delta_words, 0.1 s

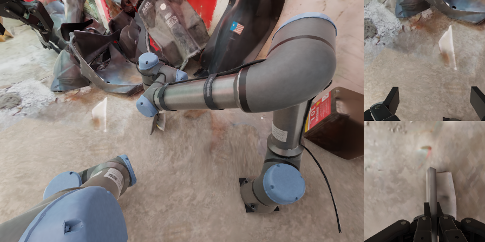R -116 683 512, 0 100 -4, 99 0 -14, 7. L -400 236 418, -28 93 24, 96 25 14, 87. Camera 749, 2 83 56, 100 -3 0

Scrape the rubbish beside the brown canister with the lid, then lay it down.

R right 16 up 1 near 2 ccw 1 close 7 L tipaway 0 open 1
